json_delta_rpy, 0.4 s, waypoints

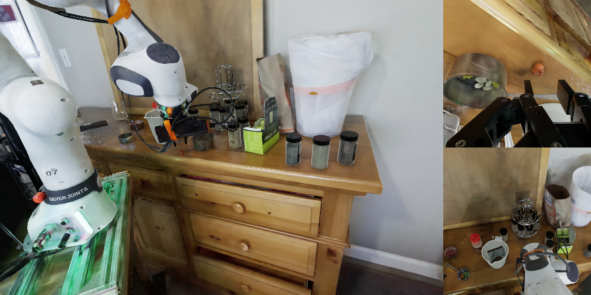R 296 141 59, 2 53 -85, -100 4 0, 33. Camera 238 -591 373, 24 86 -44, 94 -32 -11

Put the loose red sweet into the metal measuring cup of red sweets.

{"arm": {"position": {"x": 3.8, "y": 20.5, "z": -38.9}, "rotation": {"roll": -0.1, "pitch": 0.1, "yaw": -0.1}}}
